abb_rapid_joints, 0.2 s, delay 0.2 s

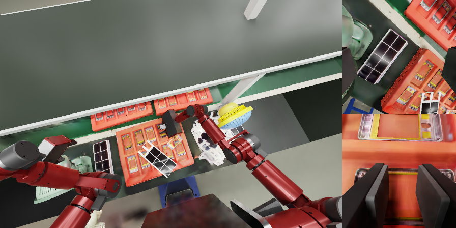R joints 156 -107 -87 -13 30 75 -88, 449 9 65, -5 63 -77, 100 8 0, 23. L joints -138 -113 88 -113 36 142 -23, 419 430 299, 27 1 -96, 64 -75 17, 78. Camera 275 -8 904, 30 -8 -95, -25 -97 0
T_ROB_R: MoveAbsJ [155.6,-106.6,-86.9,-13.0,30.2,74.9,-87.9], vmax, fine, tool0;
T_ROB_R: g_MoveTo 23.2;
T_ROB_L: MoveAbsJ [-138.0,-113.5,88.5,-113.4,36.4,142.0,-22.7], vmax, fine, tool0;
T_ROB_L: g_MoveTo 77.8;

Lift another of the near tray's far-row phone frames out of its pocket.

T_ROB_R: MoveAbsJ [155.7,-106.5,-86.9,-11.7,30.5,73.9,-88.7], vmax, fine, tool0;
T_ROB_R: g_MoveTo 38.8;
